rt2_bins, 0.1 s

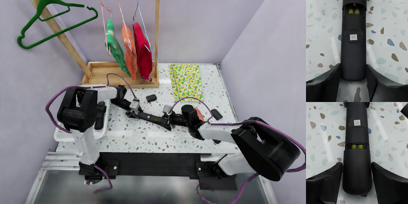R 258 -33 36, 28 85 -44, 95 -31 1, 50. L 303 110 21, -27 -86 -44, -96 29 2, 46. Camera 29 26 703, 47 0 -88, 1 -100 0

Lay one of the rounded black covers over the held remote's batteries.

0 128 128 128 128 128 128 229 128 128 128 128 128 128 255
